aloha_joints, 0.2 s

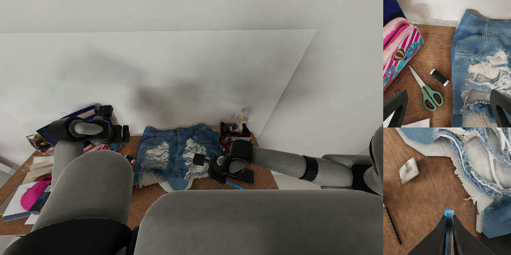R joints -23 45 -67 -130 19 70 -8, 320 -23 100, 10 27 -96, 96 -30 2, 6. L joints 17 31 41 -140 64 90 20, 433 375 236, 58 8 -81, 13 -99 -1, 89. Torso joints 704. Base. Camera 62 60 674, 69 0 -72, 0 -100 -1
[0.296, 0.547, 0.714, -2.438, 1.119, 1.563, 0.341, 0.99, -0.404, 0.780, -1.171, -2.262, 0.325, 1.217, -0.137, 0.07, 0.704, 0.000, 0.000, 0.000]

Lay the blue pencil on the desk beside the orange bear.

[0.296, 0.547, 0.714, -2.438, 1.119, 1.563, 0.341, 0.99, -0.442, 0.792, -1.287, -2.262, 0.257, 1.210, -0.157, 0.00, 0.704, 0.000, 0.000, -0.001]
